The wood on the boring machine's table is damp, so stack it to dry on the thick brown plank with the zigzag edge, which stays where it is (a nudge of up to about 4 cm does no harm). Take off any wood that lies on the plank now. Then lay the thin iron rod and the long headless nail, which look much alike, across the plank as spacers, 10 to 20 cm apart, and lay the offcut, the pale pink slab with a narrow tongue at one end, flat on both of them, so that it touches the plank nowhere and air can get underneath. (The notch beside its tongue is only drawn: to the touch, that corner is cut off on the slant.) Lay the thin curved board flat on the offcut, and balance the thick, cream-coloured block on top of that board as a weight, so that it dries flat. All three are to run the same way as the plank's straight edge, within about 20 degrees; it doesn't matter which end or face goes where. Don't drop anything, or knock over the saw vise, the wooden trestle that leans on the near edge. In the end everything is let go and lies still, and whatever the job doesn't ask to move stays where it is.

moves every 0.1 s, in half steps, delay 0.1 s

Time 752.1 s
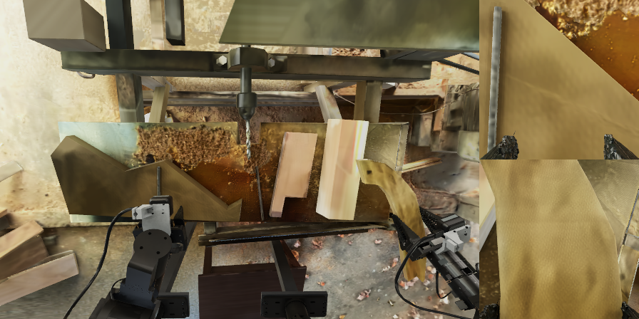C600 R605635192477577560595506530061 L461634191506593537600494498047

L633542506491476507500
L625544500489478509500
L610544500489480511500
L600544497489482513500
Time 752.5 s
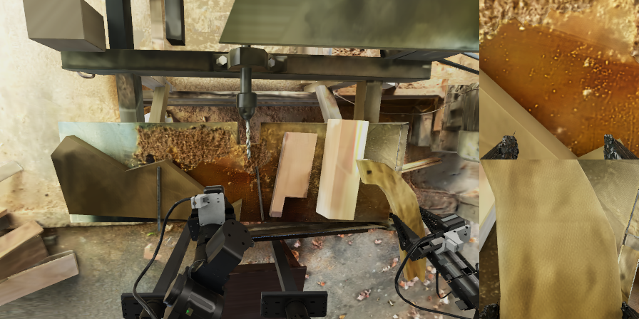C600 R605635192477577560595506530061 L489638195506592539600492503047

L586544496489484513500
L578546495491486515500
L566550498493488513500
L560552500495490511500
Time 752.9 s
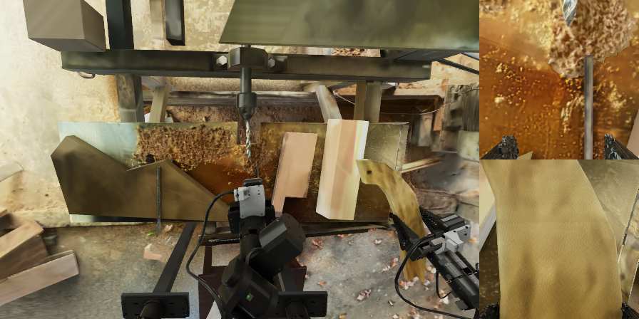C600 R605635192477577560595506530061 L508641198505591540599491508047

L530582501495494509500
L506612499495496509500
L483618494493498511500
L479616494493498513500
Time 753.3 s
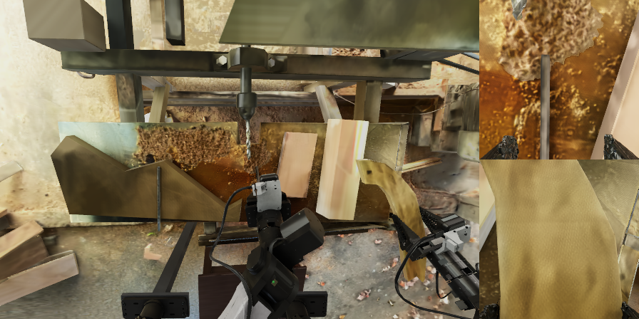C600 R605635192477577560595506530061 L514649198505591540599491509047

L481590494493500511500
L483568494493500511500
L483552494493500509500
L483548492493500511500
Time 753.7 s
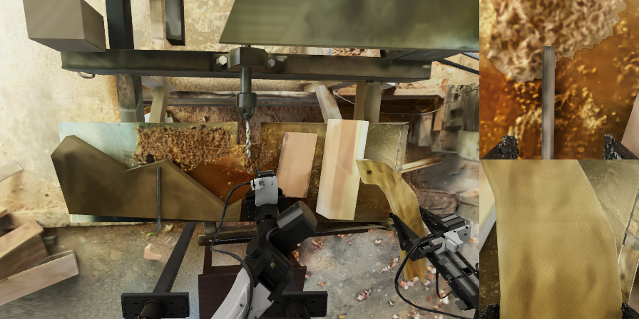C600 R605635192477577560595506530061 L514655198505592540599491509047

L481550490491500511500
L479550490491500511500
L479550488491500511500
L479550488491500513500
